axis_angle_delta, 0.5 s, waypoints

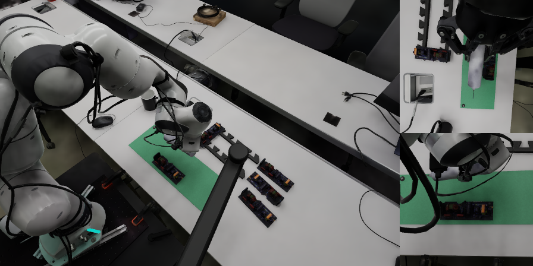R 466 -8 133, -2 38 -93, -100 -7 -1, 42. Camera 145 -435 977, 41 39 -82, 69 -73 0

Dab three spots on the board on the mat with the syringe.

position: 1.2 3.1 -7.3; rotation: 0.99 0.12 -0.06 13.0; gripper: 0.2
